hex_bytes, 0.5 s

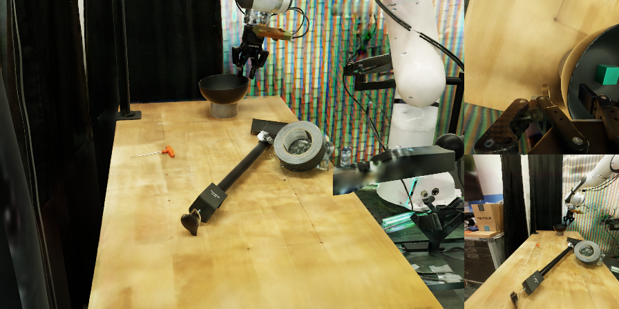R 47 471 1726, -17 98 -10, -83 -20 -52, 41. Camera 594, 0 41 91, 100 0 0

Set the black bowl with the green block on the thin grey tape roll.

8017FF5B67FD7F77F6741
